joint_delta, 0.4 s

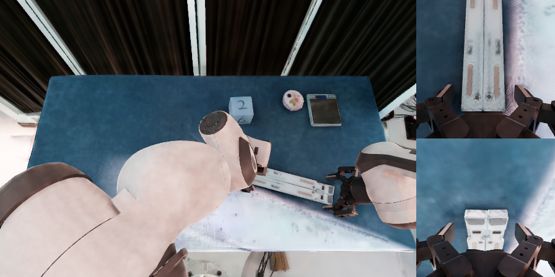R joints -50 21 24 -144 37 151 -5, 402 -370 22, 9 43 -90, -98 20 0, 85. L joints -35 33 -4 -120 -57 154 70, 445 -147 22, -9 -43 -90, -98 20 0, 85. Camera 207 -9 870, 38 2 -93, 7 -100 1

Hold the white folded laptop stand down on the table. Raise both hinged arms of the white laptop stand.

R502505500498500510498460 L497500499502498502493460
